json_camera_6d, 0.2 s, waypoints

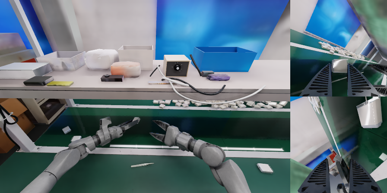R 52 189 713, -66 -14 73, -23 97 -2, 67. L -76 167 776, 73 -26 63, 62 -13 -77, 48. Base. Camera 658, -1 -84 -54
{"right": {"position": [0.052, 0.189, 0.713], "rotation": [0.712, 0.181, 0.678, -0.225, 0.974, -0.024], "gripper": 0.067}, "left": {"position": [-0.076, 0.167, 0.776], "rotation": [-0.279, -0.958, -0.067, 0.623, -0.128, -0.772], "gripper": 0.048}, "base": [0.000, 0.000, 0.000]}

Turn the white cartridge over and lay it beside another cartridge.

{"right": {"position": [0.048, 0.183, 0.712], "rotation": [0.690, 0.231, 0.686, -0.270, 0.962, -0.053], "gripper": 0.068}, "left": {"position": [-0.070, 0.165, 0.772], "rotation": [-0.304, -0.951, -0.060, 0.586, -0.137, -0.799], "gripper": 0.042}, "base": [0.000, 0.000, 0.000]}
